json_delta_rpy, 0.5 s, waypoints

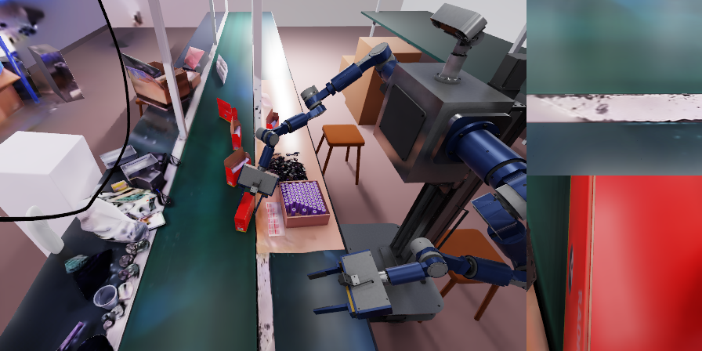R 583 -19 64, 36 43 -83, 93 -24 28, 68. L 386 394 177, 92 0 -38, 1 -100 1, 86. Camera 542 711 887, -3 -75 -66, -100 3 0

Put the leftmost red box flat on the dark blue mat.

{"right": {"position": {"x": -6.5, "y": 0.0, "z": 4.9}, "rotation": {"roll": 0.1, "pitch": 3.2, "yaw": 0.0}, "grip": 0.63}, "left": {"position": {"x": 0.1, "y": 0.1, "z": 0.4}, "rotation": {"roll": 0.1, "pitch": 0.1, "yaw": 0.0}}}
